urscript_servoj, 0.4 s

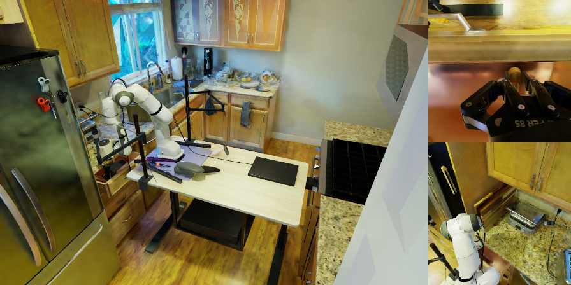R joints 62 37 -12 -142 -29 182 83, 268 343 -122, 11 -2 -99, 3 100 -2, 24. Camera -1023 1468 1090, 32 -80 -50, -93 -38 0
servoj([1.0860, 0.6458, -0.2060, -2.4791, -0.4989, 3.1697, 1.4434])
rq_move(180)

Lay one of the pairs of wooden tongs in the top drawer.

servoj([1.1890, 0.7150, -0.2933, -2.4643, -0.4942, 3.2578, 1.4612])
rq_move(254)
